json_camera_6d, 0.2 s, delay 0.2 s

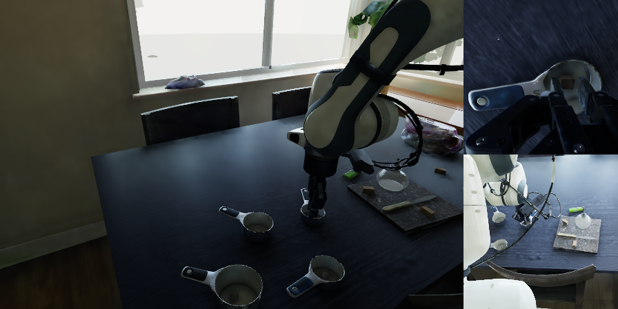R 206 139 731, 0 89 45, -16 44 -88, 22. Camera 483, 0 -89 -45
{"arm": {"position": [0.206, 0.139, 0.731], "rotation": [0.988, 0.073, -0.139, -0.157, 0.442, -0.883], "gripper": 0.022}}

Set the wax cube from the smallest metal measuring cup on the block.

{"arm": {"position": [0.205, 0.150, 0.735], "rotation": [0.988, 0.073, -0.134, -0.153, 0.444, -0.883], "gripper": 0.022}}
